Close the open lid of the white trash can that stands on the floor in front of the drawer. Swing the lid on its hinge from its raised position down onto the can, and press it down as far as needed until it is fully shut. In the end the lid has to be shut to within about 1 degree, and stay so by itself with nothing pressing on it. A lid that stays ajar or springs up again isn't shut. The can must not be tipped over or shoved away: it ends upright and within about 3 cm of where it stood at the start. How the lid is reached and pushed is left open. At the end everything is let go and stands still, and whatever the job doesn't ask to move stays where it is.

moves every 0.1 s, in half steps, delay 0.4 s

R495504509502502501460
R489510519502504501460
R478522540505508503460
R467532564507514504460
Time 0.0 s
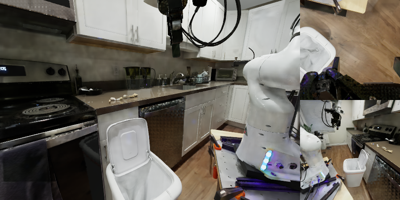C512 R516490330510597478480480404087e629421341

R453548593510520506460
R444560613512524507460
R437568625515526506460
R435572629515528506467
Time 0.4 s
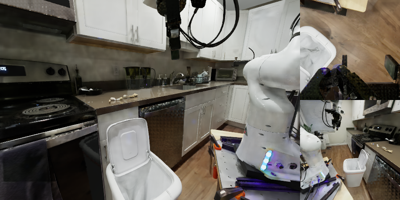C512 R514491332509597478478481404053e627420341

R435574629515528506477
R435574629515528506487
R436574627515528506500
R436574627516528504500
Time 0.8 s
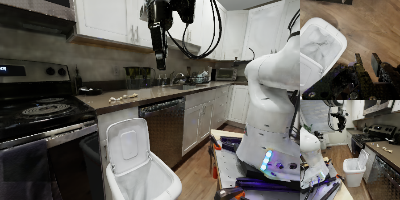C512 R505500349502599483468485407012e621419341

R436576627516530504500
R434576626516530504500
R432574625515530506500
R430574626515528506500
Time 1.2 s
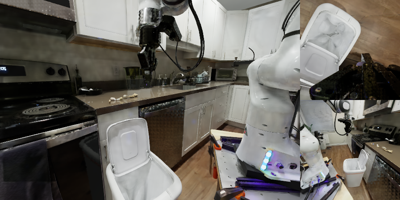C512 R495511367497599490456489411000e610417343

R428576625515528506500
R428578625515528506500
R428582625515528506500
R428586625515528506500
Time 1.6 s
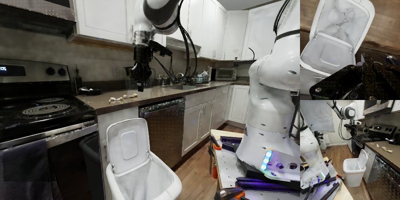C512 R486523385492600497444493418000e597416348

R429590623515530506500
R428594620515530506500
R430598617515528506500
R432600613515528506500
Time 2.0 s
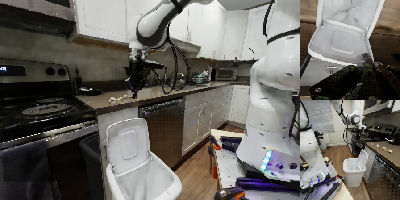C512 R478533400489599505434496425000e585418355

R440594599513526505500
R445586586513522505500
R456564562510516503500
R464544544508512502500
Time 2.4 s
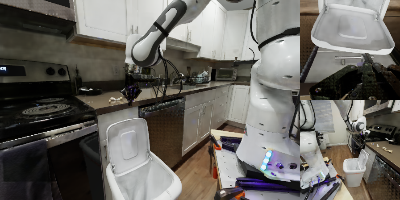C512 R469549418486598514423499436000e569425364

R474520529505508503500
R482506520505504503500
R489498515
R494496510
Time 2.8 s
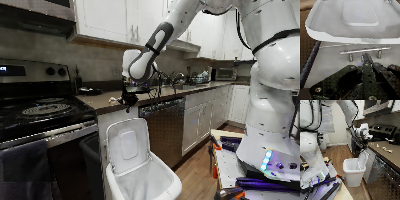C512 R464560427486597519418500443000e559431370

R495496509
R495496509
R496498507
R497500505
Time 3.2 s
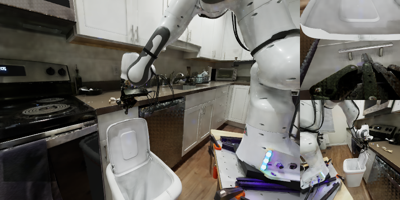C512 R462562429486597520417499444000e556434371

hold
hold
hold
hold
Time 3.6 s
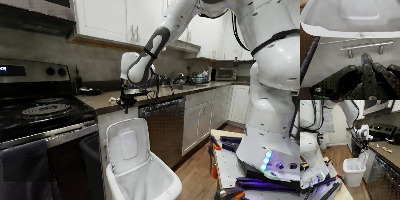C512 R462562429486597521417500445000e556434371

hold
hold
R500508500
R500520500
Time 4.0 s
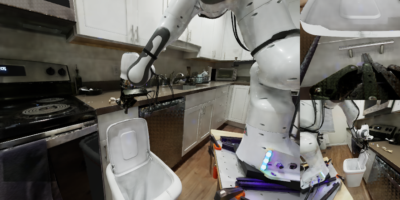C512 R461562430486597522417500445000e555434371

R498540503
R495558504
R494570506
R493574505
R499560497
R504544489
R517520470
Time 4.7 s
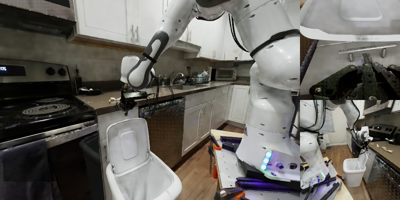C512 R461567430486597522417500445000e553436372

R527500456
R542490441498500499500
R556484428495500497500
R575484407491500492500
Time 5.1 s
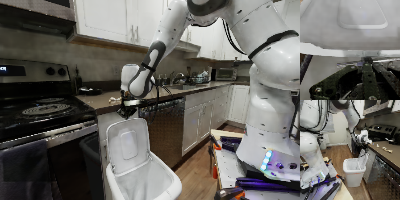C512 R461577429486597522417500445000e549441373

R591484391487502490500
R602494376482502488500
R608502365478502486500
R610516365475502484500
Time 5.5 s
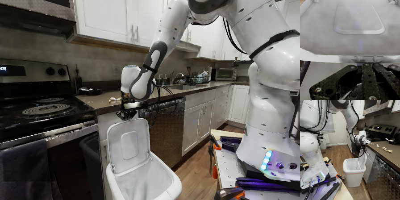C512 R464578422486597521417500444000e549439370

R610526365473502483500
R607540370471502482500
R605548378471500482500
R598558390474498481500
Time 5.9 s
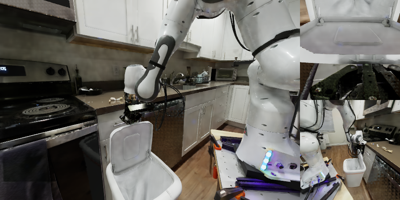C512 R474580406491599514417500444000e553435367

R592566398474498481500
R582582406473498483500
R575594411473498483500
R564608423472498484500
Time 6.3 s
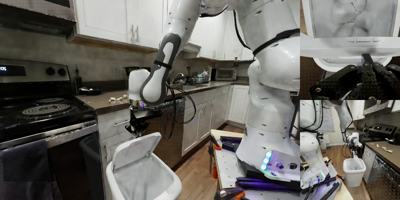C512 R486588389498600503416500446000e553434366

R555616430473498487500
R541620443475500491500
R527624451477500492500
R514610462482500495500
